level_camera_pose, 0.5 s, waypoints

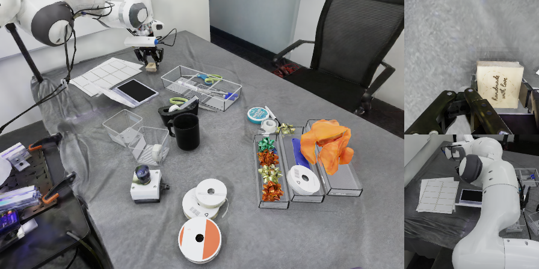R -277 585 1139, 0 100 1, -98 0 20, 50. Camera 611, -4 68 74, 100 6 0
R431646535500600501402500520050

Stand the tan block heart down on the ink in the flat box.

R426634518500600500401500485010
